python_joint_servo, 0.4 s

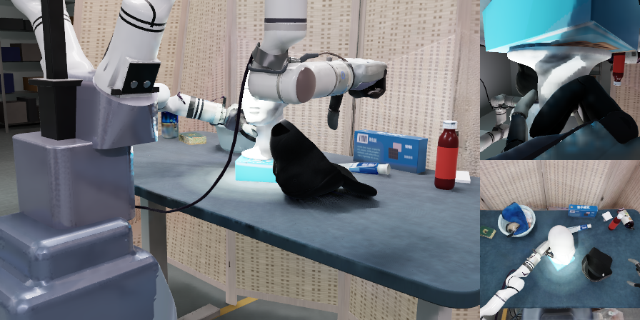R joints 4 -57 3 -96 -93 87 4, 325 -393 224, 46 50 -73, 83 5 55, 102, tips -11 68 146, -16 158 149, -24 77 90, -37 79 78, -57 77 76. L joints -36 -125 -71 -65 -60 1 151, 478 -42 115, -16 -97 -20, 99 -16 0, 74, tips 7 82 135, 20 143 151, 24 78 82, 34 88 69, 51 86 60. Camera -539 -940 333, 70 68 -21, 70 -71 0
right.servo_j([0.077, -0.999, 0.047, -1.682, -1.625, 1.514, 0.072])
right.gripper.move(0.102)
right.move_thumb(-0.011, 0.068, 0.146)
right.move_index(-0.016, 0.158, 0.149)
right.move_middle(-0.024, 0.077, 0.090)
right.move_ring(-0.037, 0.079, 0.078)
right.move_little(-0.057, 0.077, 0.076)
left.servo_j([-0.627, -2.173, -1.234, -1.127, -1.046, 0.020, 2.632])
left.gripper.move(0.074)
left.move_thumb(0.007, 0.082, 0.135)
left.move_index(0.020, 0.143, 0.151)
left.move_middle(0.024, 0.078, 0.082)
left.move_ring(0.034, 0.088, 0.069)
left.move_little(0.051, 0.086, 0.060)

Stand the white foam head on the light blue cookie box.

left.servo_j([-1.026, -1.832, -0.483, -0.759, -1.054, -0.542, 1.791])
left.gripper.move(0.028)
